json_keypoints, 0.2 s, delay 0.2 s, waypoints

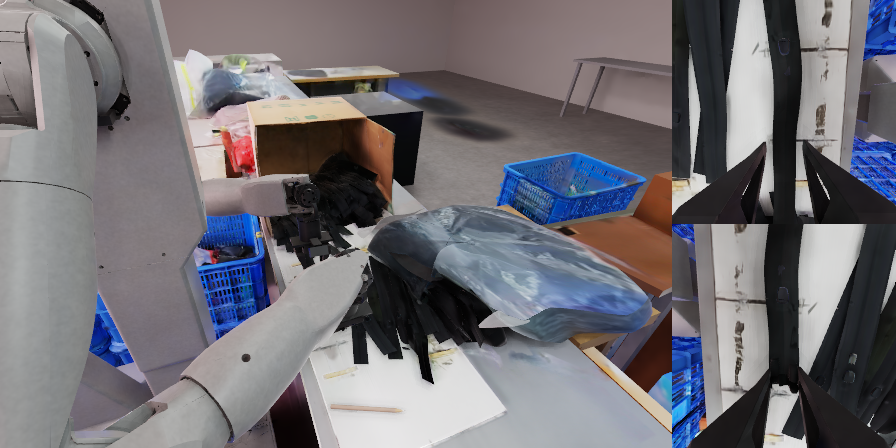R 366 -200 18, -2 27 -96, 100 3 -1, 30. L 368 -7 28, -2 -26 -96, -100 7 0, 43. Camera 174 -689 628, 30 79 -54, 94 -35 0
{"right": {"points": [367.6, -231.8, 133.3, 340.6, -200.3, 17.9, 390.8, -198.8, 17.5]}, "left": {"points": [370.5, 24.5, 144.0, 336.9, -5.0, 28.2, 399.8, -9.2, 28.2]}}

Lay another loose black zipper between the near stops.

{"right": {"points": [367.5, -231.2, 132.6, 355.4, -199.0, 17.1, 375.4, -198.4, 17.0]}, "left": {"points": [367.1, 26.9, 126.1, 335.7, -2.6, 9.7, 398.6, -6.4, 10.8]}}
